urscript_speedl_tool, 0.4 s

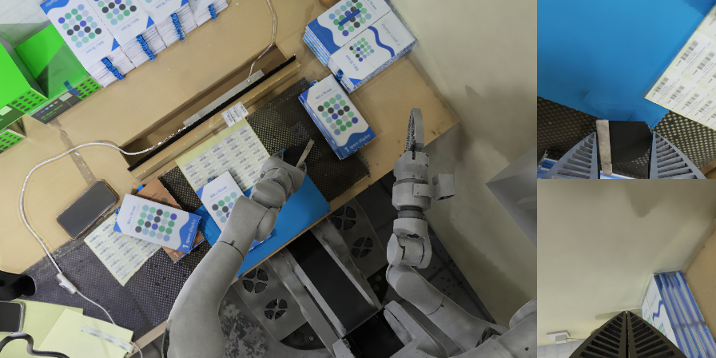R 359 1209 308, 12 17 98, -8 98 -17, 0. L 66 1351 215, 22 88 43, -89 0 46, 55. Camera 1403, 0 99 12, 100 0 0

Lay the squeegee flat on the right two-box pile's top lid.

speedl(in_tool([0.000, 0.000, 0.000, 0.00, 0.00, 0.00]), a=5) # right
rq_move(255) # right
speedl(in_tool([-0.086, -0.040, 0.004, -0.14, -0.01, -0.27]), a=5) # left
rq_move(149) # left
